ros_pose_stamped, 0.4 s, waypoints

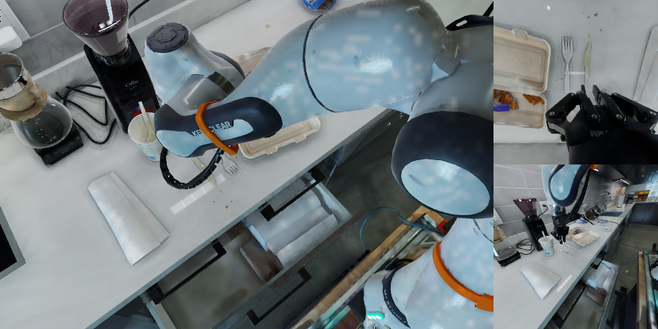R 577 149 83, 5 0 -100, 3 100 0, 22. Camera 149 327 836, 34 -29 -89, -63 -77 0
pose: {position: {x: 0.5772, y: 0.1489, z: 0.0830}, orientation: {x: 0.015, y: 1.000, z: -0.002, w: 0.026}}
gripper: {position: 0.0217}

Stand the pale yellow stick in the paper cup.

pose: {position: {x: 0.5839, y: 0.1549, z: 0.0230}, orientation: {x: 0.013, y: 0.999, z: -0.001, w: 0.041}}
gripper: {position: 0.0215}
